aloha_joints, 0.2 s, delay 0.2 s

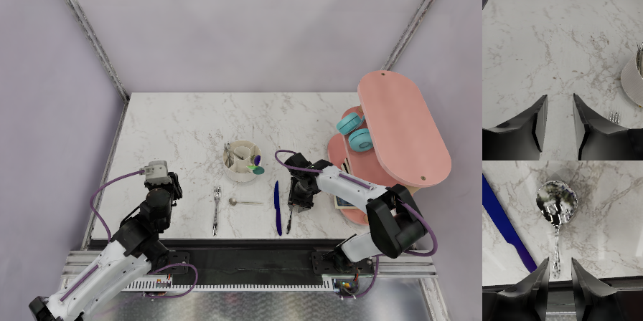R joints 31 86 48 -47 2 44, 186 -165 41, 10 4 -99, -21 -98 -6, 25. L joints -39 24 22 -15 -43 -15, 233 255 196, 97 8 -22, 9 -99 6, 27. Camera -144 24 956, 50 1 -87, 0 -100 -1
[-0.687, 0.417, 0.391, -0.263, -0.746, -0.262, 0.31, 0.543, 1.505, 0.842, -0.814, 0.029, 0.770, 0.29]

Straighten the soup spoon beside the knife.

[-0.687, 0.417, 0.391, -0.263, -0.746, -0.262, 0.31, 0.573, 1.559, 0.884, -0.847, 0.070, 0.846, 0.30]
